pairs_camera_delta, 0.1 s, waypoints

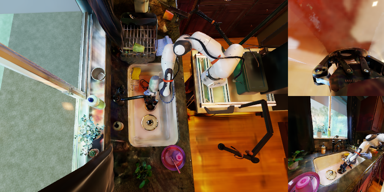R 61 101 1491, -10 75 65, 98 19 -7, 48. Camera 1233, 0 -22 -98

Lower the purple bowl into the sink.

position x=+7 y=-15 z=-54 rotation rx=+0.0 ry=-0.3 rz=-0.9 grip=-1
